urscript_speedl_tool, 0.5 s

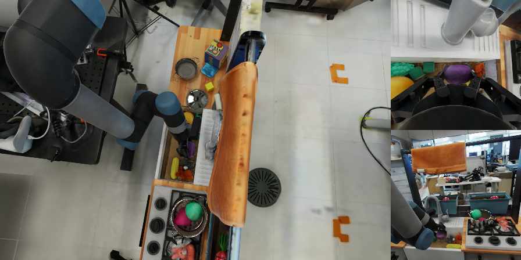R -31 943 121, 22 88 -43, -18 -39 -90, 63. Camera 922, 0 98 21, 100 0 0

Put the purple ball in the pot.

speedl(in_tool([0.038, 0.245, -0.092, 0.26, 0.03, -0.22]), a=5)
rq_move(186)
